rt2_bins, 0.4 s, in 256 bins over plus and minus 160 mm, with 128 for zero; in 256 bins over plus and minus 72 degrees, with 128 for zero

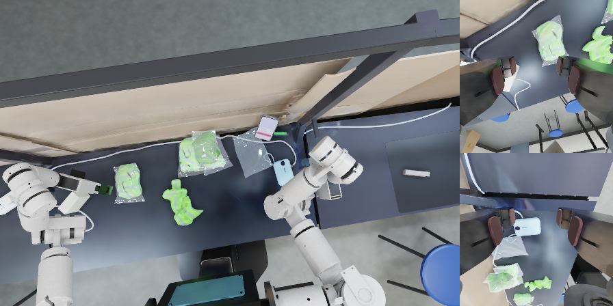R 346 -435 127, -2 2 -100, -100 3 2, 101. L 450 399 187, -10 0 -100, -43 -90 5, 102. Camera 398 -116 1446, 7 -2 -100, -17 -99 0

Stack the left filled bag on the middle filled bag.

0 128 128 128 128 128 128 0 123 70 67 132 128 162 0
